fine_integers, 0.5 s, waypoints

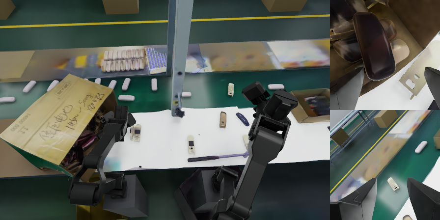R 221 -357 374, 82 -46 -34, -58 -64 -51, 32. L 292 261 78, 51 34 -79, 58 -81 2, 63. Camera -154 27 894, 55 -3 -84, -5 -100 0
22140,-35692,37408,-21755,13236,-17762,3176,29174,26119,7778,-26755,-8652,-9339,6287

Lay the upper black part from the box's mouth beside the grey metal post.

21659,-35523,38213,-21491,13150,-18213,3244,30216,29056,4510,-25492,-12881,-7317,6336
